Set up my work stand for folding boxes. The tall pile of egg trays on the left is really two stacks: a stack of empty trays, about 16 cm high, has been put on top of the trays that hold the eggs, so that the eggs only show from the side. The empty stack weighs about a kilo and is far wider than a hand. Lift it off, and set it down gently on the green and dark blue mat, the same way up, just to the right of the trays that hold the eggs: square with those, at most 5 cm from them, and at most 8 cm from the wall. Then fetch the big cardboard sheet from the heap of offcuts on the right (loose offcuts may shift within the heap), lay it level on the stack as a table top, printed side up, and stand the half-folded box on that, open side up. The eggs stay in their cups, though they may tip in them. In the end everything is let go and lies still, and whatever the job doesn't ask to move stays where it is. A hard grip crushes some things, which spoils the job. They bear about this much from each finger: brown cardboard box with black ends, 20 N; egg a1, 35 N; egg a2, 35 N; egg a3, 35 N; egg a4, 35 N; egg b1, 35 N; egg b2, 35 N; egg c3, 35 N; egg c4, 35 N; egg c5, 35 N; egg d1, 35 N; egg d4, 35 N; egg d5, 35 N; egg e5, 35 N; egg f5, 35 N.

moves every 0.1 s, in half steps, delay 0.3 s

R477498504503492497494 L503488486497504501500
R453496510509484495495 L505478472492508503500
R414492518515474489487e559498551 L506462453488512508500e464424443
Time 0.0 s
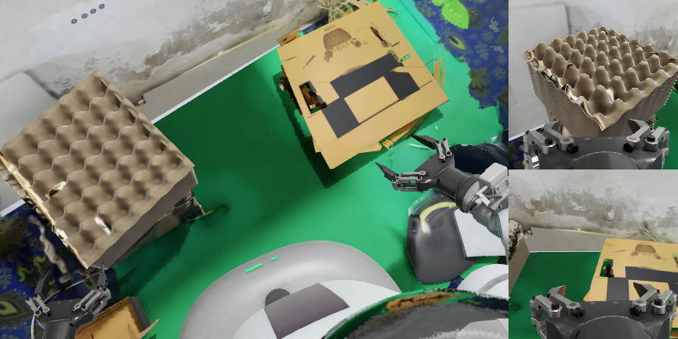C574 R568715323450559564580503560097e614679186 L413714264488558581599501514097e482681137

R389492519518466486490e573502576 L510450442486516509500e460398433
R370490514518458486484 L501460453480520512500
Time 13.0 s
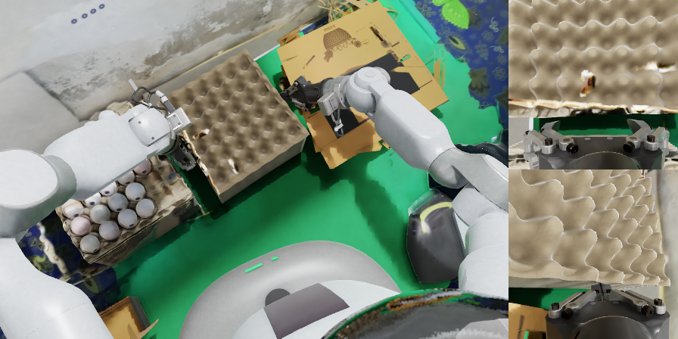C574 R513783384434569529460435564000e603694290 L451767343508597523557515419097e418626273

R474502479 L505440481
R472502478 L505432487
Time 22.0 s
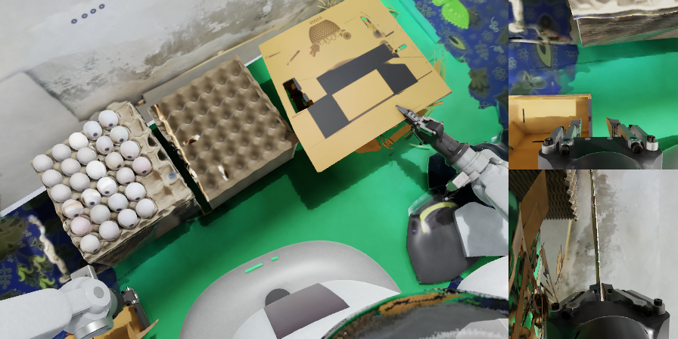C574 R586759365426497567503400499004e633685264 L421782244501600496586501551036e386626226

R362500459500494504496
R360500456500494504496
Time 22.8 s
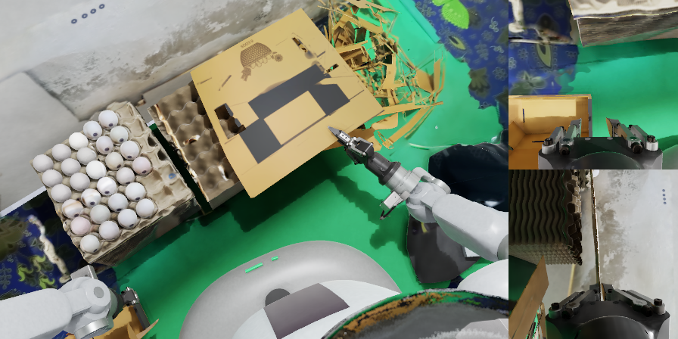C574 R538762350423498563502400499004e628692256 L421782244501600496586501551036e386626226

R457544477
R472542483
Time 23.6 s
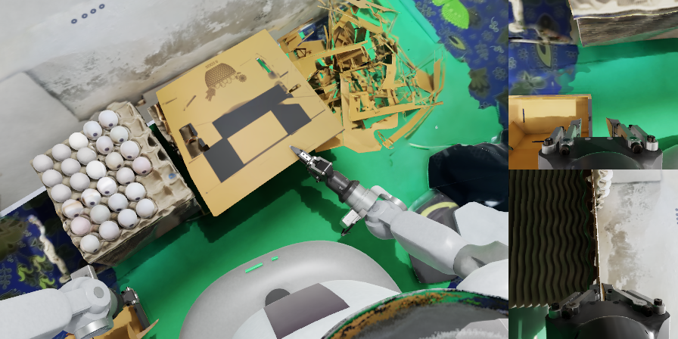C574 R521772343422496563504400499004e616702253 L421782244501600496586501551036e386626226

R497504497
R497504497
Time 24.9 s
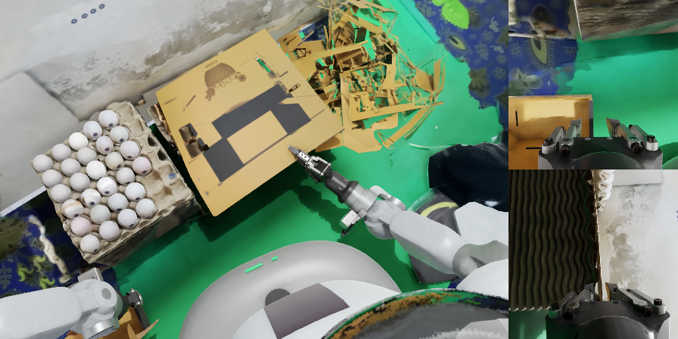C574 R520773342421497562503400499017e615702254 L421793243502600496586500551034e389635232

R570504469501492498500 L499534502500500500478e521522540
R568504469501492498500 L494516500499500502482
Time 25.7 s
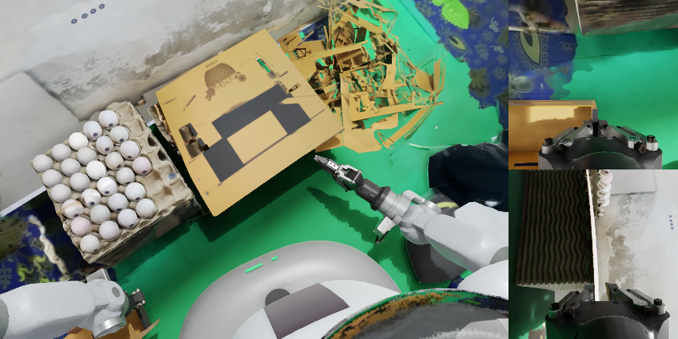C574 R540769336418501557500400501017e630691252 L421803243502600496586501552006e393641240

R574422529496500488500 L512408496
R540448518498498493500 L510446495
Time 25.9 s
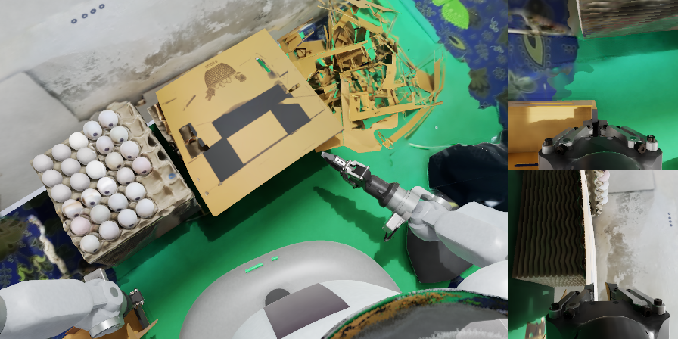C574 R546764337418505556497400505017e637684253 L420796244501600496586502551006e392635240

R512476509 L510484497
R497494501 L504498495
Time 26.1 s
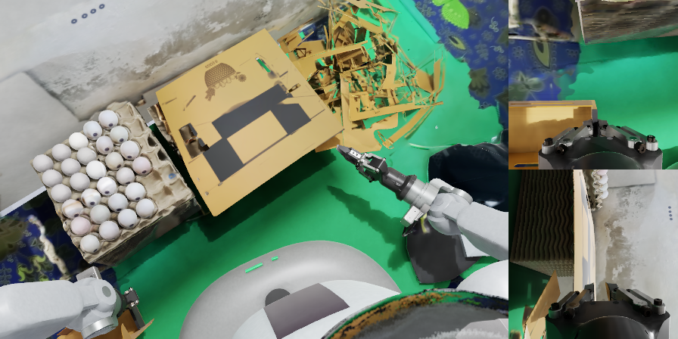C574 R554757340418510557493401507017e643675254 L420787244501600496586502551006e390628237

hold
hold
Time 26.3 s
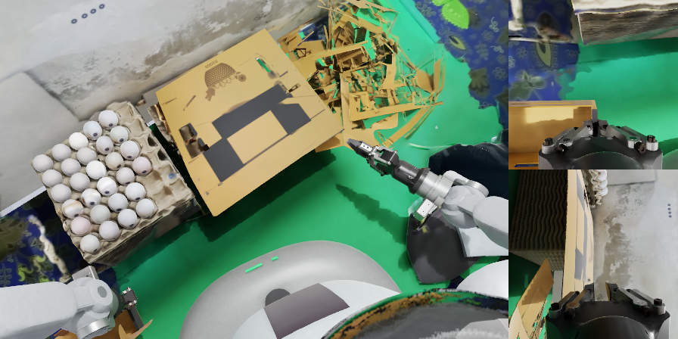C574 R555755341418511556491401507017e646671255 L421785243501600496586501551006e390625236

hold
hold
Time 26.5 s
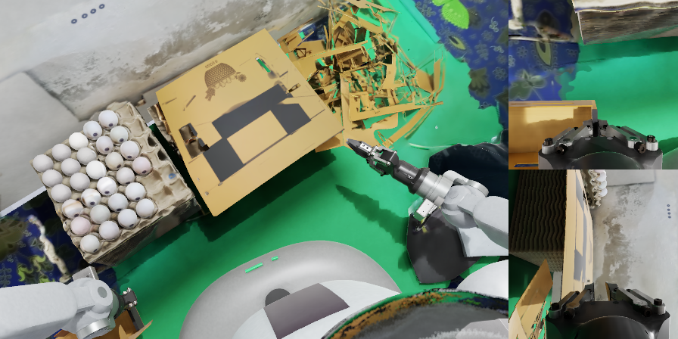C574 R555755341418511556491401507017e646671255 L421785243501600496586501551006e390625236

hold
L500474500500508500500
L500446500502518501500
L502408501500532500500
L506382496498540499500
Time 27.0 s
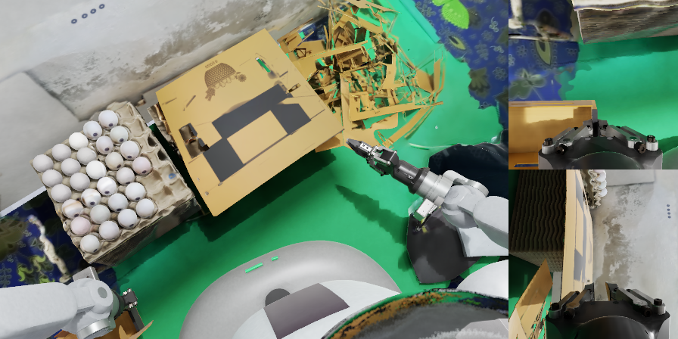C574 R555755341418511556492401507017e646671255 L421783243501600496587501549006e389623235

L506372500500542500500e509382443
L509372495500542500500e517382434
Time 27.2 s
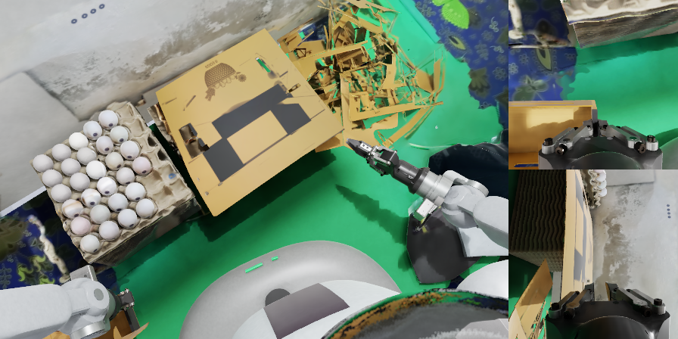C574 R555755341418511556492401507017e646671255 L420774243500600496592501538006e390614233

L510376502500540500500
L511380504500542500500
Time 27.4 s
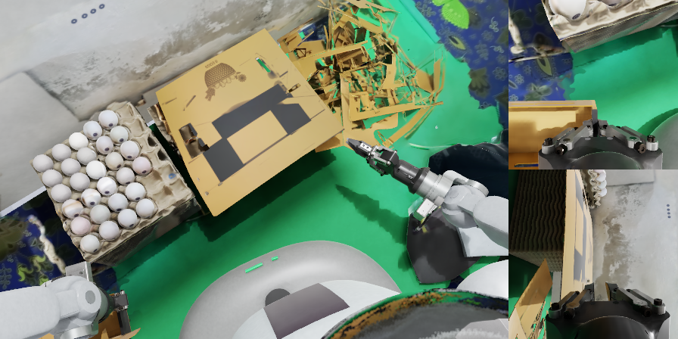C574 R555755341418511556492401507017e646671255 L420761243499600495597502523006e391602229

L522410526500542500500
L536436544499542502500e543444521
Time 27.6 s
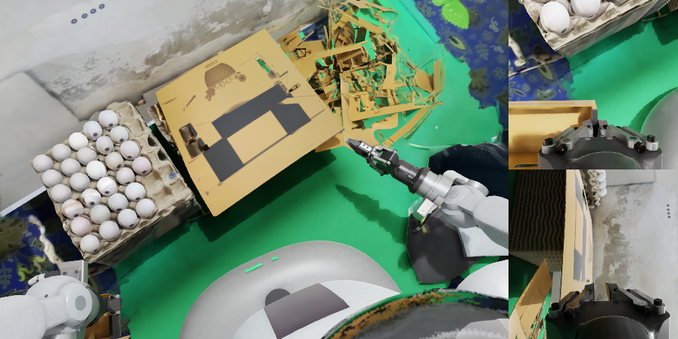C574 R555755341418511556492401507017e646671255 L421748243499600496600502508006e395590224

L554468575502544501500
L567490593500544500500
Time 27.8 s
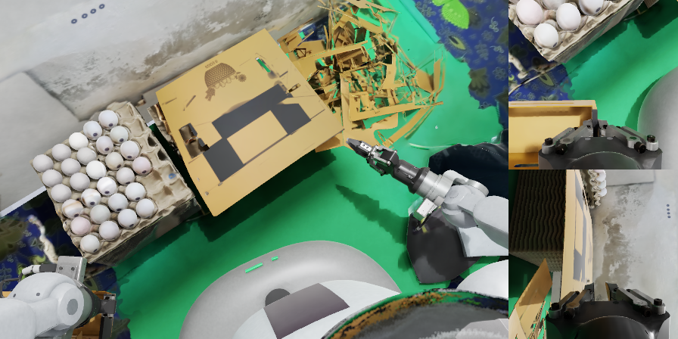C574 R555755341418511556492401507017e646671255 L422738245498600496600502492006e400580223

L571502599500544500500
L568504606502544501500e566500616
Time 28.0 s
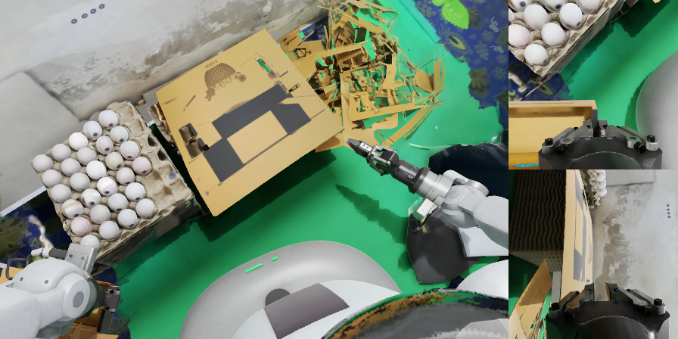C574 R555755341418511556492401507017e646671255 L428734252496600497597503476006e403577228

L569504602500544500500e582496614
L568504606502544501500
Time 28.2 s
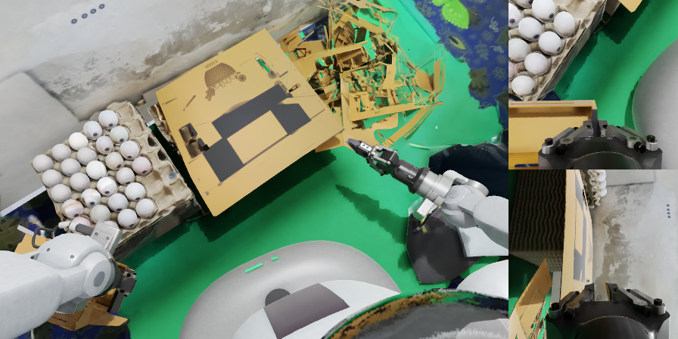C574 R555755341418511556492401507017e646671255 L435734262496600497592502461006e408577239

L568504606502542501500
L570504607502542501500e574512574
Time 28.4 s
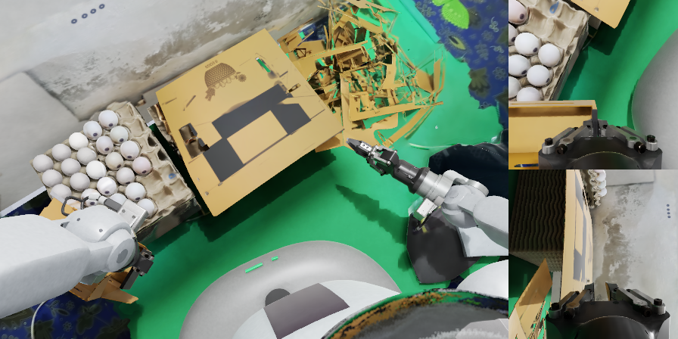C574 R555755341418511556492401507017e646671255 L442734272496600497584502446006e415577249

L569504609502544501500e574516570
L569504609502542501500
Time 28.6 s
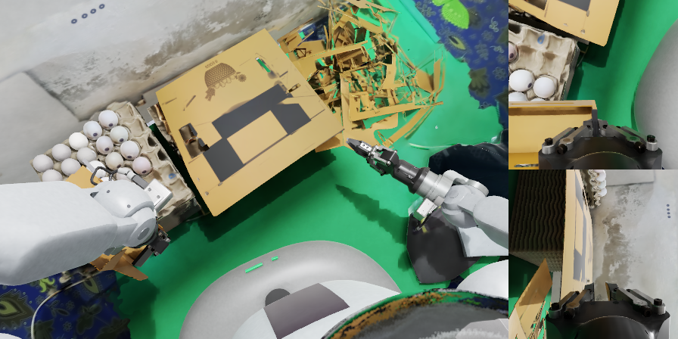C574 R555755341418511556492401507017e646671255 L449734282495600498575502434006e423578258

L569504609502542501500
L571504609502542501500
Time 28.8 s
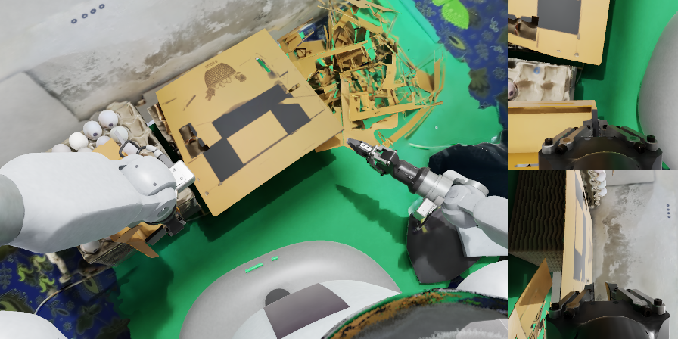C574 R555755341418511556492401507017e646671255 L457735292494600498562502422006e430580265

L571504609502542501500e545542545
L572502612503542499500e533550541
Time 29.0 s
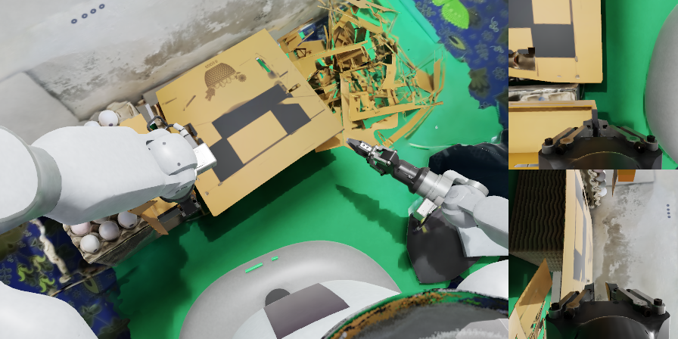C574 R555755341418511556492401507017e646671255 L464735302494600499549502413006e437582271

L572504608503540499500
L572508608503540499500
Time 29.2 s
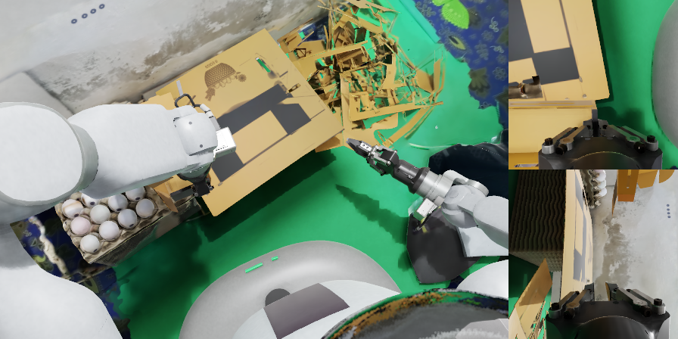C574 R555755341418511556492401507017e646671255 L471736313493600500534502406006e443585276

L553546574501538498500
L535578548501536498500
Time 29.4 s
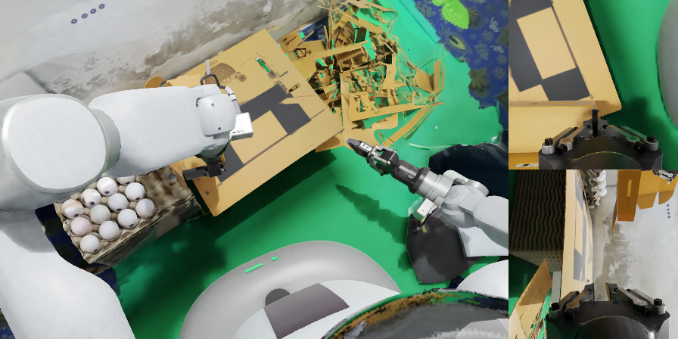C574 R555755341418511556492401507017e646671255 L478736323493600501518503402006e445592280

L518594515498528499500
L510592506499516497500
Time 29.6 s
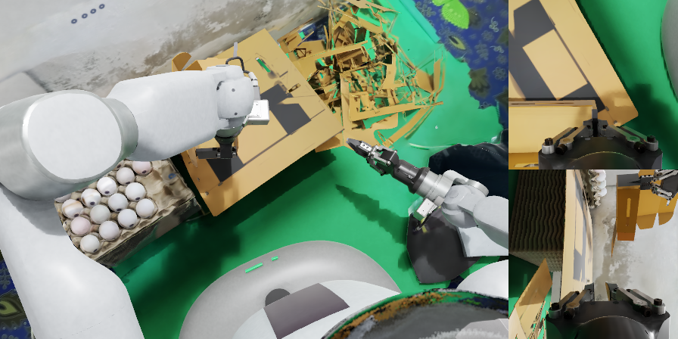C574 R555755341418511556492401507017e646671255 L483740332493600503503504400006e445601283

L504570501501506498500
L504548501
